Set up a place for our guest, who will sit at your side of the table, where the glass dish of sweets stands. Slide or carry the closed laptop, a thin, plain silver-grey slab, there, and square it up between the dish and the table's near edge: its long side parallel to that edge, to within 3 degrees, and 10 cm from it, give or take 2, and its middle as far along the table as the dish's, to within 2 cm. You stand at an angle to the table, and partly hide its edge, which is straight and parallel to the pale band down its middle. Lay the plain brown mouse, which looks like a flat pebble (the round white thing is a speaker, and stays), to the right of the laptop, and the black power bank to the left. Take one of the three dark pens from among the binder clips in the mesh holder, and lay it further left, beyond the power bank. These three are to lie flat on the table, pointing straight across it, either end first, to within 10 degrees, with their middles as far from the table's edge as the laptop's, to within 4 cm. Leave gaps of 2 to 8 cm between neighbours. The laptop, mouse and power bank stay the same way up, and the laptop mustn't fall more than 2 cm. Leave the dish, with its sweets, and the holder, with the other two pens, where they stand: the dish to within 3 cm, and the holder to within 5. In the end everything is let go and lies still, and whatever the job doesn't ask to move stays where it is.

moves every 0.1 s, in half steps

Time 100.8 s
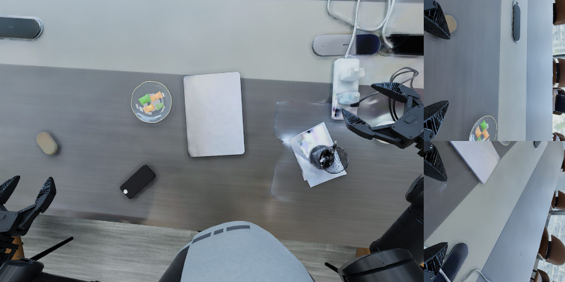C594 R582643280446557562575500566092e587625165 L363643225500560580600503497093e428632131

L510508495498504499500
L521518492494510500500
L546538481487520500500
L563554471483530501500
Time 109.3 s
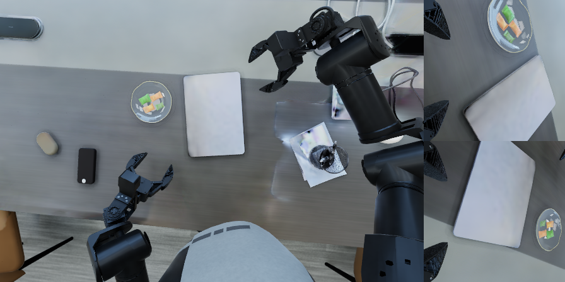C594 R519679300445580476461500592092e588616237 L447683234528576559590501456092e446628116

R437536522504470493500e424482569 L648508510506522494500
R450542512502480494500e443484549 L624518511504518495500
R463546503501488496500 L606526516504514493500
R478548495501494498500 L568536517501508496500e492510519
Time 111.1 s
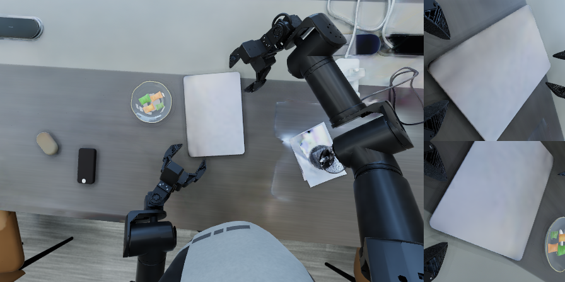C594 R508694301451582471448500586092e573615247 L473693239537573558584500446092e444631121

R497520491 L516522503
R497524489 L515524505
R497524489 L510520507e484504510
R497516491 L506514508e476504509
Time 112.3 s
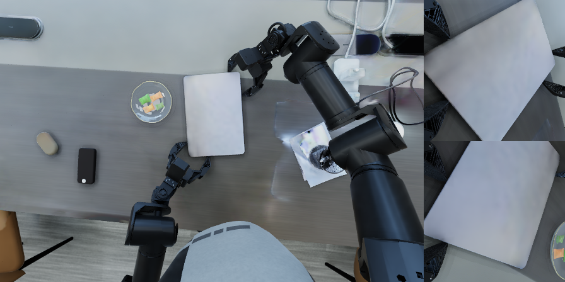C594 R506699299451582471448500586093e571617246 L476699241538572558584500445093e440632124

R486506479495498503500 L509480519507502498500
R481506473494496505500 L511474524509502499500
R478504470494494505500 L514470529511502497500
R475498471494494505500 L515462534511502497500
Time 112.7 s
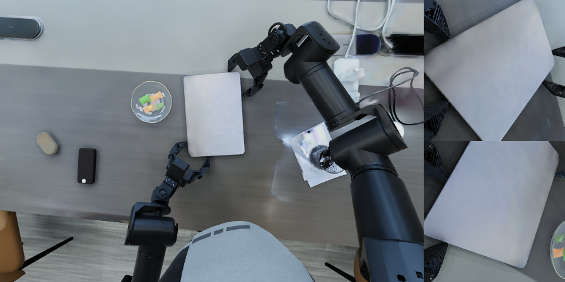C594 R506699299451582471448500586093e571617246 L476699241538572558584500445093e439632124

R473492473496494505500 L516454536514502496500e488504513
R473486473496494505500 L516448536514502496500e486504512
R473482471494494506500 L517444534514502496500
R477484472494494506500 L519444535512502495500
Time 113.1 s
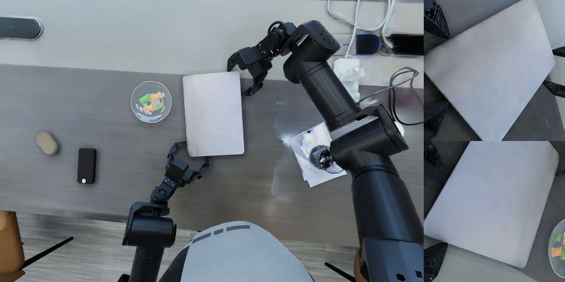C594 R506697299451582471448500586093e572617245 L476697241538572558584500445093e437632124

R475486471494494505500 L519448533512502495500
R475490471496494505500 L517452534514502496500
R475494471496494507500 L517454534514502496500
R475496471494494506500 L519456533514502496500
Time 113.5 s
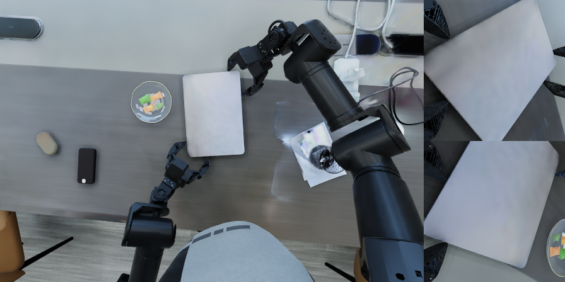C594 R506696299451582471449500586093e573617245 L476696241538572557584500445093e437632125

R475496471494494506500 L519456533514502496500
R473496471494494506500 L517458534514502496500
R473494471496494507500 L517458534514502496500
R473494473496494507500 L517458534514502496500
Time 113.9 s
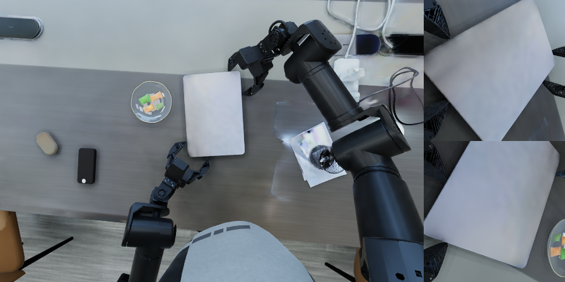C594 R506696299451582471449500586093e573617245 L476696241538572557583500445093e437632125

R473494473494494506500 L517458534514500496500
R473494471494494506500 L517458534512500495500
R471494472496494507500 L517458534512502495500
R471494472496494507500 L515458534514502496500
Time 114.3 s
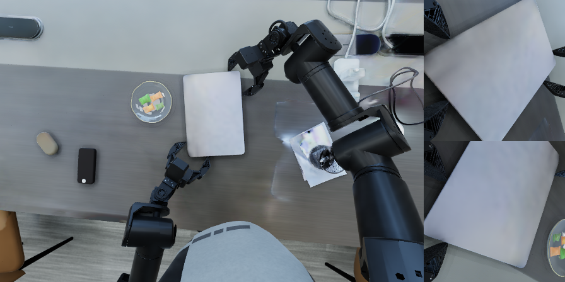C594 R506696299451582471449500586093e573617245 L476696241538573557584500445093e437632125

R473494466494494506500 L515456534514502496500
R472494462494496506500 L515456532514504496500
R474494454493500508500 L510456528514508494500
R472494448493502508500 L505456525514512494500
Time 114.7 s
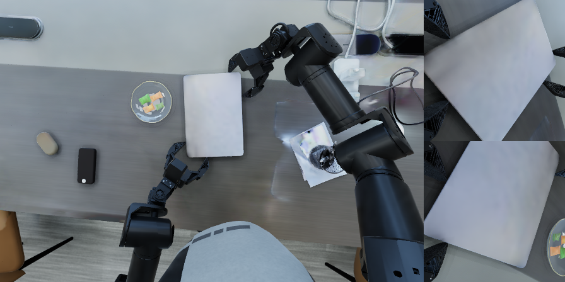C594 R507696297450582472451500587093e576618242 L475696241540572556582500443093e435631125

R473492439493506510500 L500456521512516495500
R471490432492508512500 L497460516512518495500
R471486424492512512500 L496458513512522493500
R470486415491514514500 L493462510512524493500
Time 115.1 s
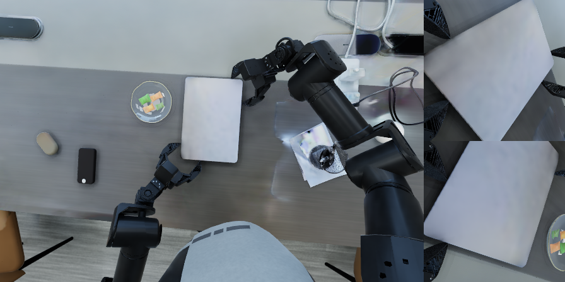C594 R508696290446581478463500593093e585622232 L470695238546572552575500433093e426629124

R469484405491516516500 L488464505511528493500
R467482398491518516500 L489466501511532493500
R464478393493518517500 L488466498511532493500
R463476390493518517500 L491468495509532492500
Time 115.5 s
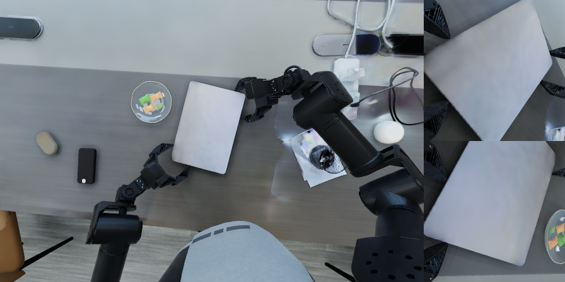C594 R509696278440579489482500598093e594624216 L461695234555572542560500420093e414624126

R461474390492518519500 L495470494507534492500
R458472391492520519500 L495472496507534492500
R454470392494520519500 L497472497509532492500
R451468393494520519500 L499474496507532492500
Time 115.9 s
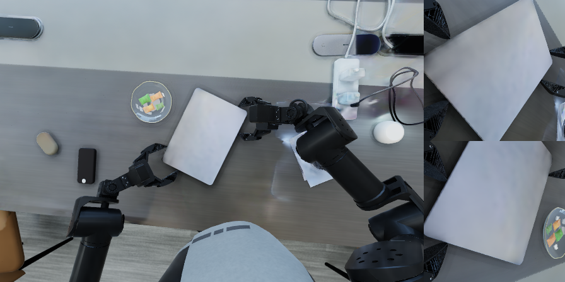C594 R509696264435576502502500600093e599624196 L454694231563572529542500409093e405620130

R449468392494520519500e491498378 L502476494505532491500
R448466396496522520500e486492376 L504478495507532490500
R448466398498522520500 L508480494505532489500
R446464402496520520500 L512480493505532489500
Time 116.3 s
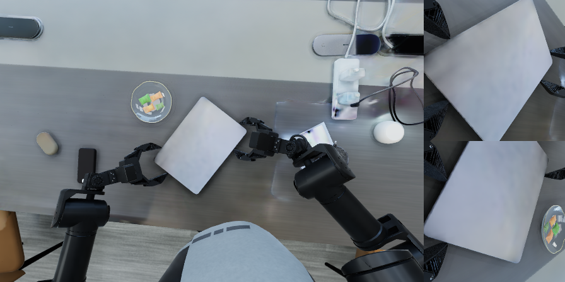C594 R507695250434573516523499597093e598621174 L447694229568572516523500403093e400618137

R445464412498518520500 L516482495505530489500
R445462420499518518500 L518482495503528490500
R446462429499514518500 L521486494503524490500
R447462442501512517500 L520488496503520490500
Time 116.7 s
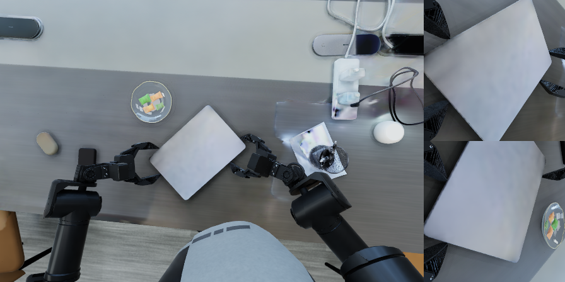C594 R506695238435571527539500592093e595615158 L443694227569572505507500400093e398618143

R448464453501508517500 L524490497503516490500
R449466461502506515500e504480480 L530490499503514490500
R454468473502502515500e513488498 L533490502503510490500
R455468478502498515500 L535492500503508490500
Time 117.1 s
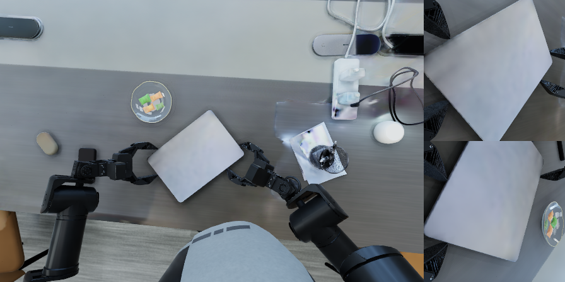C594 R504696233436570532545500589093e596612153 L441694227569572500500500400093e397618146

R459472485502496513500 L537494503503506490500
R460476486500496513500 L535496500503504490500
R466480489501496511500 L531496501502504492500
R471482491499496510500e512502514 L526498504504502493500
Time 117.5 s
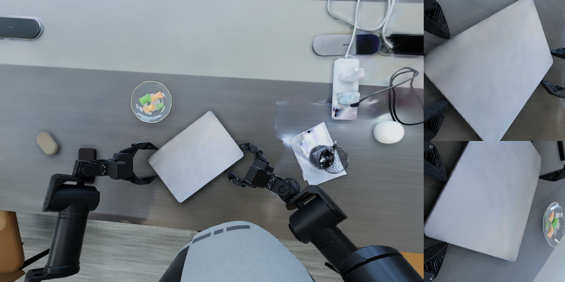C594 R504697232436570533545499589093e596611153 L441696226569572499499499400093e398618147

R477486493500496508500e516500515 L520498502504502495500
R483490493501496504500 L514500502
R490494493499498502500 L508500500501502498500
R499496496 L501500502500500500500
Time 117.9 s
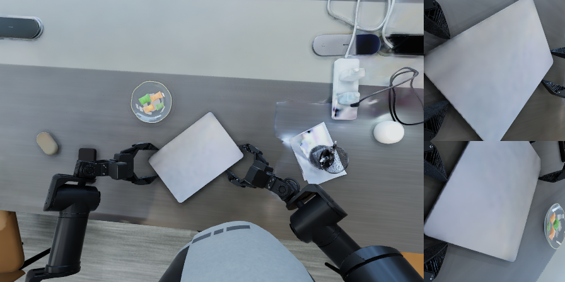C594 R504697231436570532545500590093e598611155 L440698226569572499499499400093e398619147

R505492497499500502500 L496494505
R511492497 L490490505
R515488498 L488484507
R515484498 L484482505
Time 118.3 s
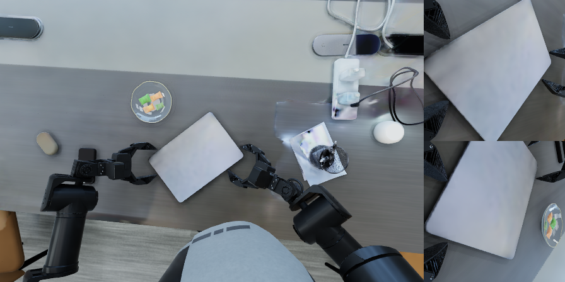C594 R505695231435569532545500590093e599610154 L439695226570571499499500400093e397618147

R509488497 L491488503
R506498495 L495496503
R503502497
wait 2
R499496502501494498500 L502492499499494502500
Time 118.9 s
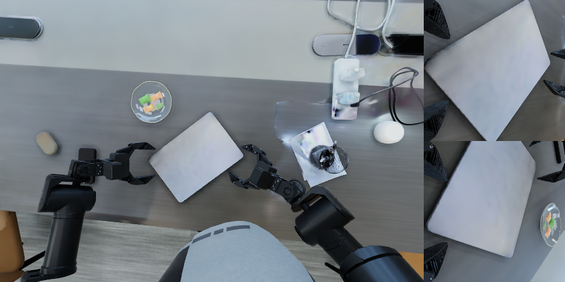C594 R506694231435569531544501590093e600609155 L438694227570572500500500400093e396617145

R498490508501488498500 L504486493500488500500
R486480525501472498500 L520482470501470498500
R480480538501456496500 L527484454499454498500
R471482560503442497500 L541492429499442498500
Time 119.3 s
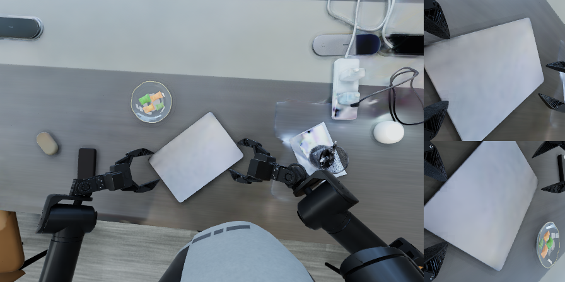C594 R503692234431571513520502598093e604614170 L442691223568571520527501404093e396611130

R468492563504434495500 L545498422499430498500
R468498572506432494500 L551502409497428495500
R466498569506430495500 L552500411499428496500e611454350
R468498572506430495500 L551502417500430494500e640462365
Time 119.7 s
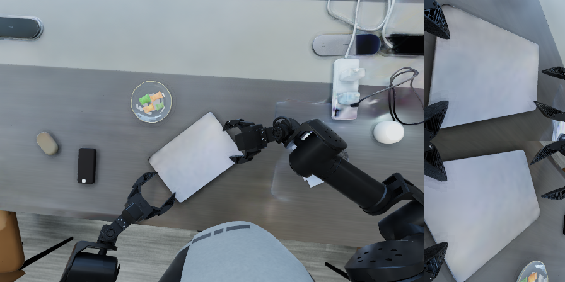C594 R498691243434573482475501597093e603621200 L449691210552570549567502426093e407601104

R467500574506432495500 L546506424500430494500
R468500572506432495500 L534510444499448496500
R466502569506432495500 L532510457498466493500
R465506567507436496500 L514504481499484498500
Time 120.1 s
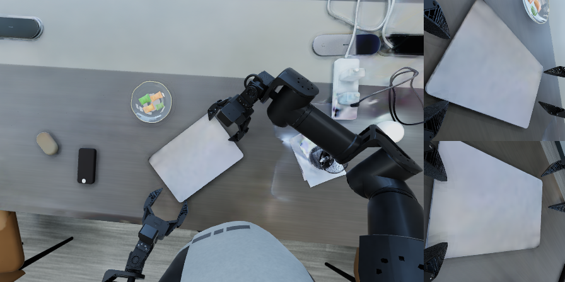C594 R491692256456576452426500568093e582623231 L456692199531568566590500457093e429594089

R466508563507438496500 L508504488
R476508549505456497500
R483506536503474497500
R495504517501488496500
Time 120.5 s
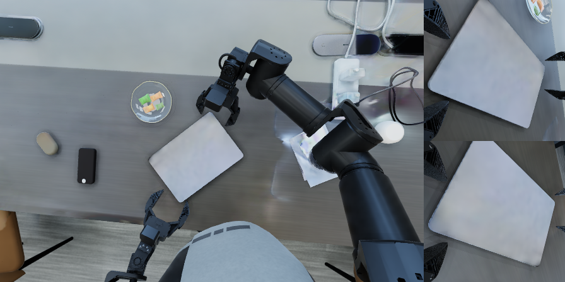C594 R487693264472578443410500544093e563619245 L456693199530569566591500458093e431594088

R496500507
hold
hold
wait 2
R500510494 L505512504
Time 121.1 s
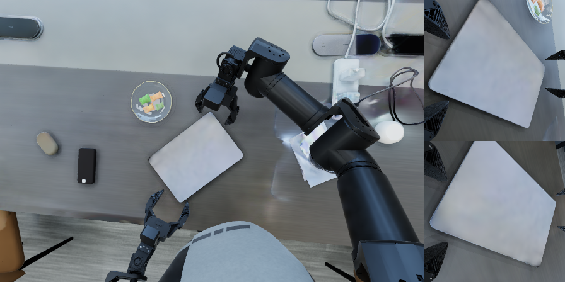C594 R487694264473578443410500543093e561619245 L456693198530569566591500458093e431594088

R500520487 L511524505
R500524485 L508526509
R500522485 L503522509
R499514489e506494506 L499512510
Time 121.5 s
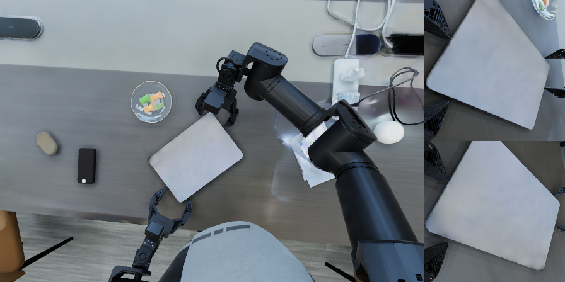C594 R487697262473578443410500543093e561619245 L458697200531569566591500458093e432598090

R499508489e510492507 L500506508
R502506494 L500504506
R499504496 L500506506
R497502497 L502502507502500499500
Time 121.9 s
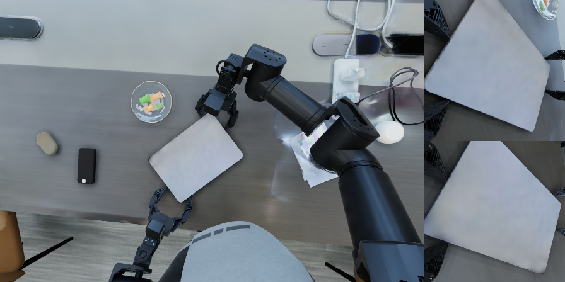C594 R487699261474578443410501543093e561619246 L458698201530569566591500458093e432599090

R495502494499500504500 L504500507
R492500491 L505494510
R489500488 L509490513503502497500
R486498483497500503500e503496505 L513486519506502495500
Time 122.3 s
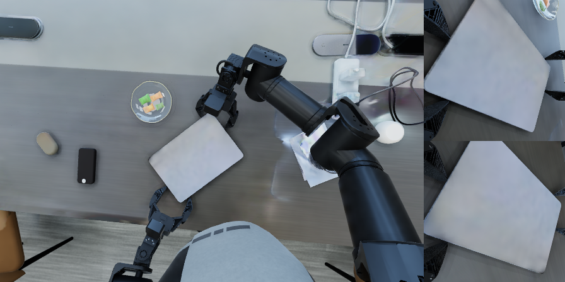C594 R487699261473578444410500543093e562618246 L458698201530569566591500459093e432599090

R483496480496500505500e501496504 L516482522507502496500
R480496475496498505500 L519476527508502494500
R475494471496496507500 L522472532510504495500
R500500500500500500500 L500500500500500500500
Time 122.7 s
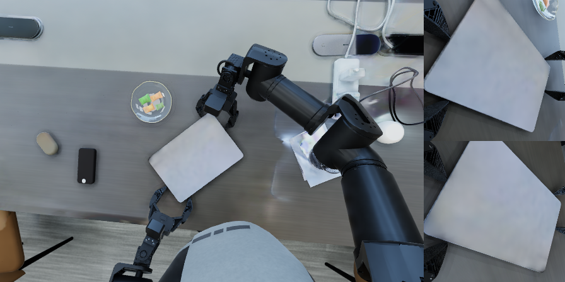C594 R487699261472578444410500544093e562618247 L458698201530568566591500459093e432599090

hold
L499492496
L499492496
L499494498e499496498
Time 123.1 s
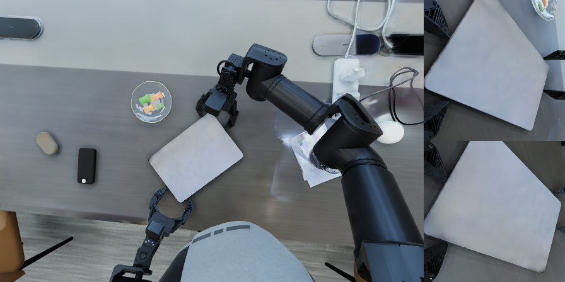C594 R487699261473578444410500544093e562617247 L458697200530568567591500459093e432598090

hold
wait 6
L499500504
R497500497 L498502506
R494498494497500503500 L501498509502502501500
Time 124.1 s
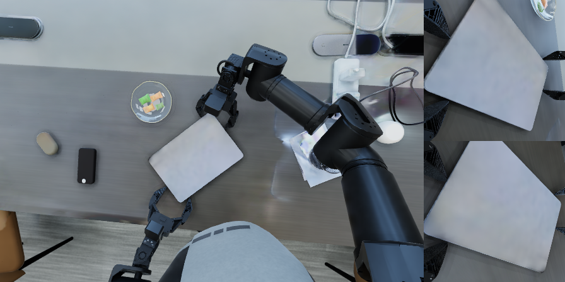C594 R487699261472578444410500544093e562617247 L458697201531568567591500458093e432598090

R490498491 L505494512502502499500
R486496485 L509490513
R482496482497498503500 L512486516505502497500
R482496482496496505500 L512486516505502497500
